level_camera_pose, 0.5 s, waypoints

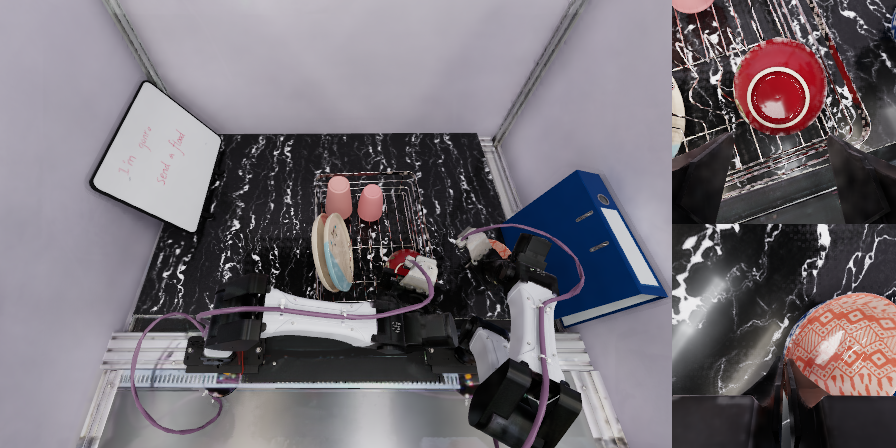R 372 783 313, -17 80 58, 74 -29 61, 4. L 159 709 244, 28 45 84, 95 -1 -31, 77. Camera 854, -1 86 51, 100 1 0
R593696328483580558574471561004 L540677311528545584595499469077

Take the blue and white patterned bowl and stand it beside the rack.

R592699326482582555574475562027 L540677311528545584595499469078
